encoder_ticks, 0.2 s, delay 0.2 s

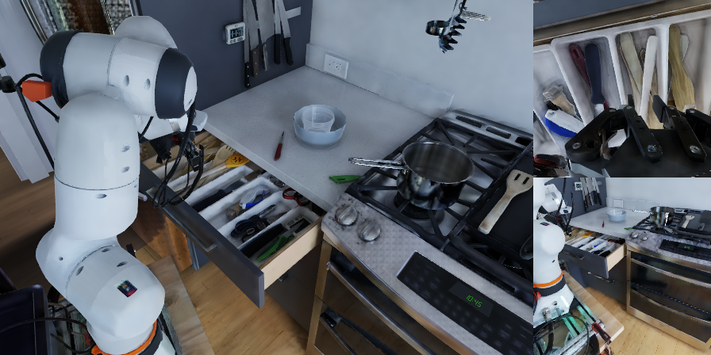R joints 24 18 34 -125 -31 144 77, 316 484 -33, 14 2 -99, -5 100 1, 33. Camera 77 -434 720, 37 65 -66, 87 -49 -1
2319,2256,2440,623,1701,3686,2919,33

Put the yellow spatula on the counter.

2377,2336,2399,675,1642,3680,2999,33
